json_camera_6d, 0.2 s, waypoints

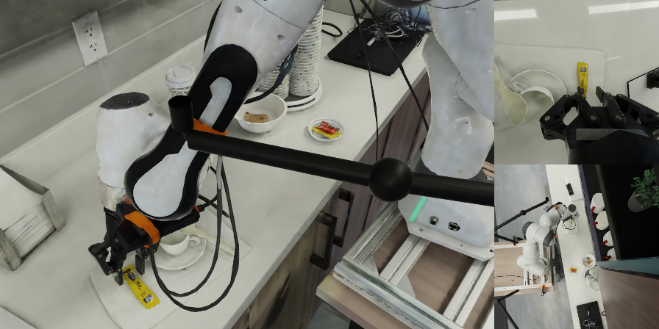R -218 202 802, -10 86 49, -71 28 -65, 42. Camera 729, -2 -74 -68
{"arm": {"position": [-0.218, 0.202, 0.802], "rotation": [0.700, 0.414, -0.581, -0.707, 0.285, -0.648], "gripper": 0.042}}

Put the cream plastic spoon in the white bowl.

{"arm": {"position": [-0.214, 0.154, 0.779], "rotation": [0.701, 0.412, -0.582, -0.708, 0.299, -0.640], "gripper": 0.042}}
